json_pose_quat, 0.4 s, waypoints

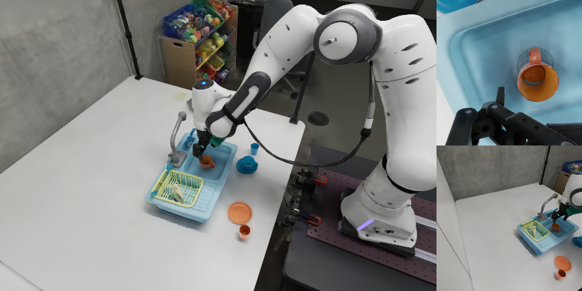R 609 -54 128, -1 0 -100, 20 98 0, 88. Camera 295 543 907, 27 -62 -74, -92 -40 0
{"arm": {"position": [0.609, -0.054, 0.128], "rotation": [0.003, -0.101, -0.995, 0.000], "gripper": 0.088}}

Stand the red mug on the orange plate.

{"arm": {"position": [0.618, -0.054, 0.069], "rotation": [0.002, -0.101, -0.995, -0.001]}}
